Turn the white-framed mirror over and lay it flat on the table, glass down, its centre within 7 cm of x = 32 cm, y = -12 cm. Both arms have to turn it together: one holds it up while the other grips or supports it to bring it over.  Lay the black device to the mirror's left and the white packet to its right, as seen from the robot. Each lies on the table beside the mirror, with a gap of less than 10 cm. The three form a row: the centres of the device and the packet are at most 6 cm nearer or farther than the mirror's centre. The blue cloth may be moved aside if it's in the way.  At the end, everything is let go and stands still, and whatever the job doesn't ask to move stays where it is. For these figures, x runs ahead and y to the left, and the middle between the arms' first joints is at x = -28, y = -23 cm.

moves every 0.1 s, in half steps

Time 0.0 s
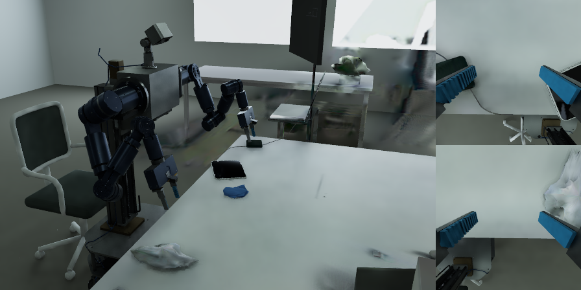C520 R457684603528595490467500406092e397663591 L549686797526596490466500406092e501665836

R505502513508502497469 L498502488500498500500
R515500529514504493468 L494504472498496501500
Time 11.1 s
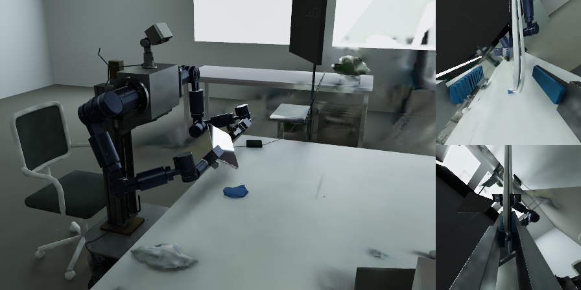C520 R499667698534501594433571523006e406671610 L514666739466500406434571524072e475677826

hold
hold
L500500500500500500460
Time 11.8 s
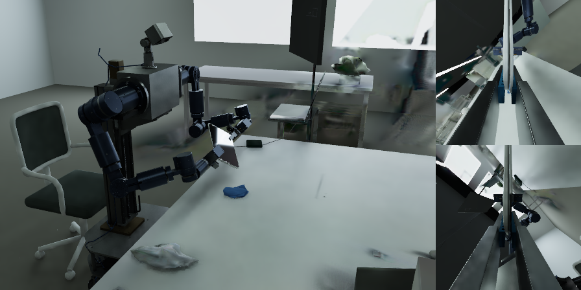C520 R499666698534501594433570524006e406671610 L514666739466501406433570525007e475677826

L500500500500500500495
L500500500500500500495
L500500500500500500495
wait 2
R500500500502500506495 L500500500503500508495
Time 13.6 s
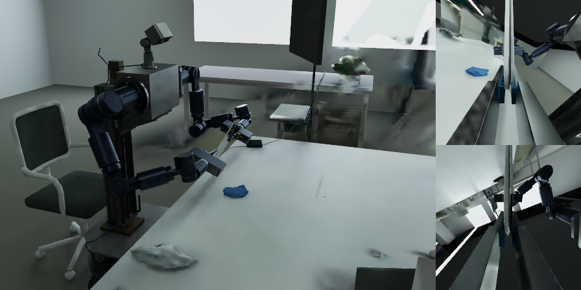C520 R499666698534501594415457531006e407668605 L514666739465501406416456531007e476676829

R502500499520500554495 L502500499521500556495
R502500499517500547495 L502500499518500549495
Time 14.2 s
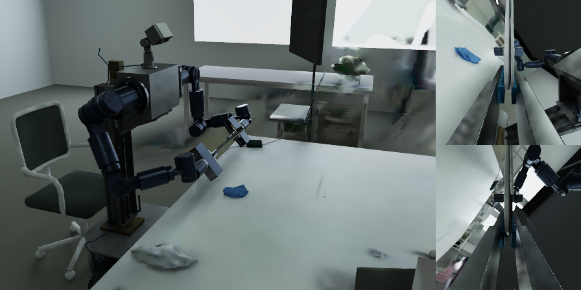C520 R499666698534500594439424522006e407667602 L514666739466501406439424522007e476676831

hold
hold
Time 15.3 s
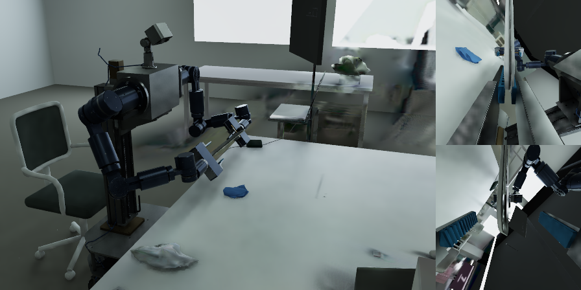C520 R499666698534500594439424522093e407667602 L514666739466501406439423521007e476676831

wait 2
R495500485 L509502497502496506495
R488500468 L519506493504494511495
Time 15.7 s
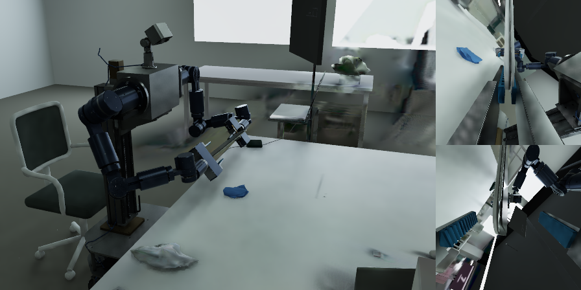C520 R498666696533500594439424522093e407666601 L516666739468501405442421519007e476676830

R475502432496500501500 L535512485506486523495
R465502404492500503500 L552516479510476535495
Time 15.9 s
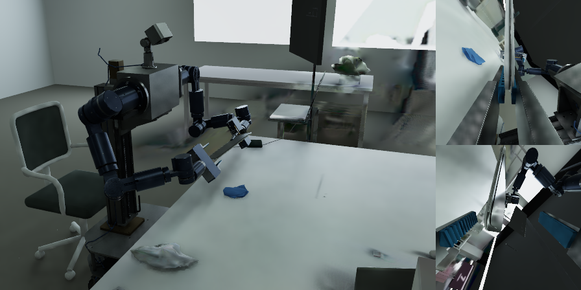C520 R495665688533502594439424523093e403664596 L520668737474501403450415513007e475677829

R459508387482502504500 L562518477512474538495
R454512379475500507500 L566520478512472540495
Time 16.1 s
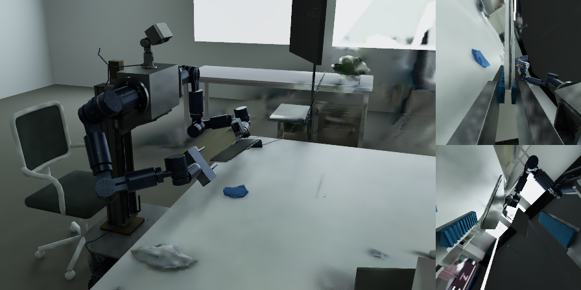C520 R490667676533510594441424529093e397660588 L527670734484502401463407504007e473677827

R452516375467500508500 L568520475513470542495
R452516375463500509500 L566520476512472540495
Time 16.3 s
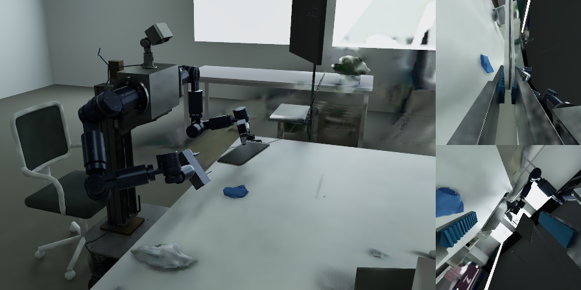C520 R485668662532523592444426538093e392654580 L535673732496506400479402495007e472677825

R454516374463500509500e456440444 L566520476512472540495
R454514374461500510500e459442453 L566520476512472540495
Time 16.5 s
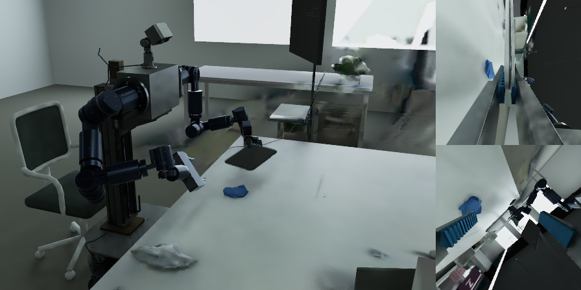C520 R479670649531537588447430548093e387647574 L542675729505511401497401489007e472678821

R452514375461500510500 L566522476512472540495
R452514375463500509500 L568520475512472540495
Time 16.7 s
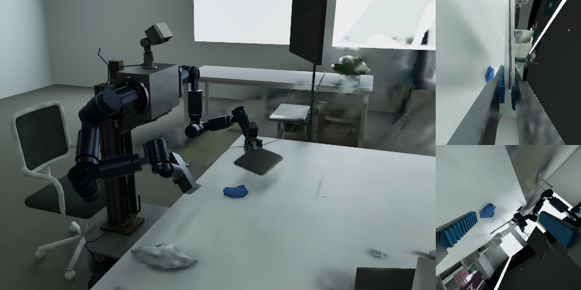C520 R474672636529550581449436558093e383640569 L550678727514517402515402485007e472677817

R450514374461500510500 L566522476512474538495
R452512375461500510500 L565524479512474534495
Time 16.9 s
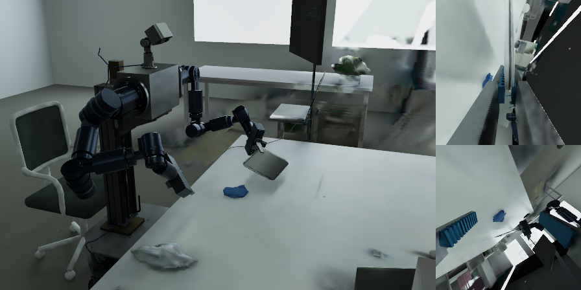C520 R469673622527563573451443566093e380634566 L557680724521524405531406483007e474676812

R452514373463502509500 L557532481509482524495
R452512375463502509500 L553538481505490515495
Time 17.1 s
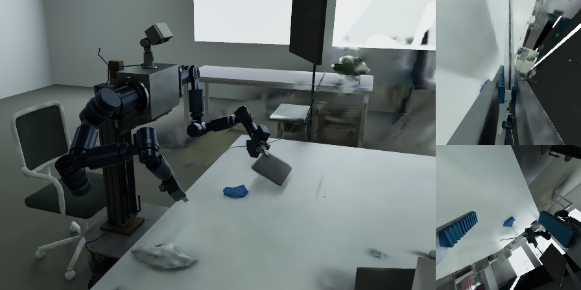C520 R463675608524573563453452574093e377629564 L563684722524528407539410482007e477675809

R452512375461500510500 L543538484503494508495
R450512375461500510500 L534540488
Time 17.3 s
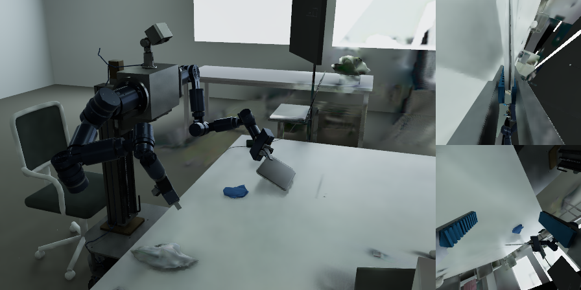C520 R458676595521583552455462580093e375625563 L567688720525529408541411483007e480673808

R450510375463500509500 L523532492
R450512374464500511500e487486498 L511524496
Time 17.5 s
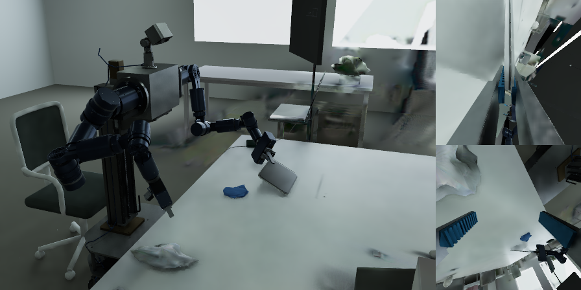C520 R453677581518590539456472585093e373622562 L568692719525529408542411483007e482673808

R452512375464500511500e489490500 L506514498
R452512375463500509500 L502508499
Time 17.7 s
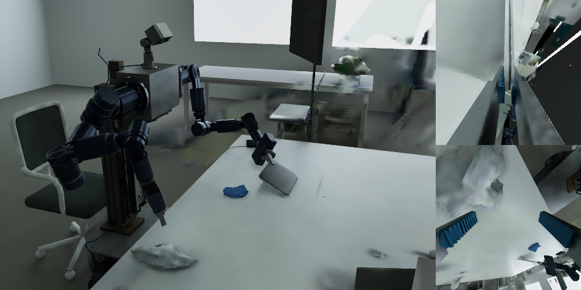C520 R449678571515594530456479587093e372621562 L569693719525529408542411483007e482673808

R454510385465502509500 L500504500
R457508394467502510500
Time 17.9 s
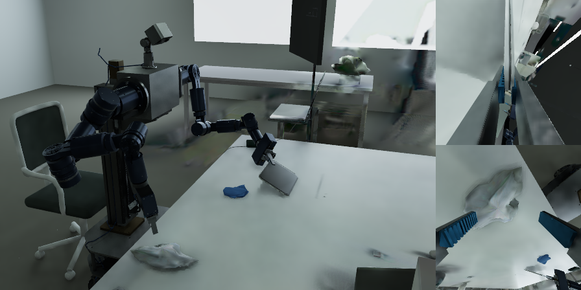C520 R443680555511598513457493590093e370618562 L569693719525529408541411483007e482673808

R471506426477500506500
R483504453486500503500
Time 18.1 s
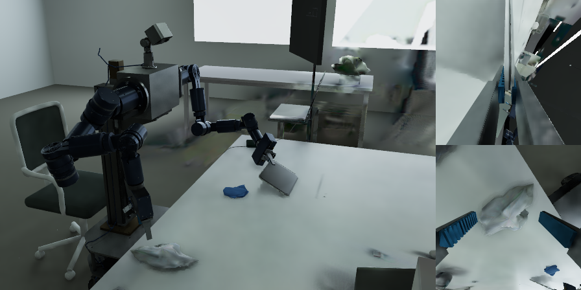C520 R440680548509599506457499590093e369617562 L569693719525529408541411483007e482673808

R492502477494500502500
R499500496
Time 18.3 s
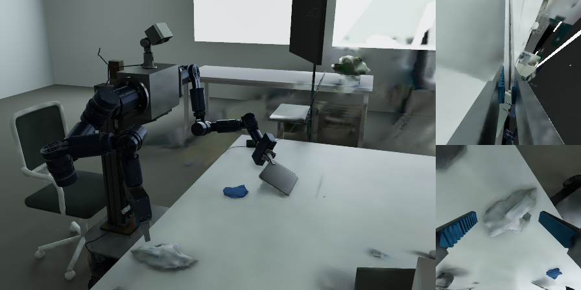C520 R439680546509600504457500590093e369617562 L569693719525529408541411483007e482673808

hold
hold
